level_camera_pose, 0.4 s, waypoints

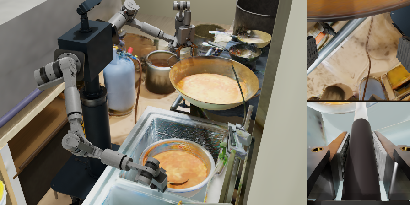R 14 1166 1055, 5 89 45, 80 24 -55, 23. L 193 996 1954, -1 100 0, -92 0 -40, 81. Camera 1196, 0 56 83, 100 0 0
R504792514505589545580524445023 L548749738499600500408500460081

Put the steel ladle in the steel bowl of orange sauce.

R504791514505589545580523445042 L548749738499600500408499460081
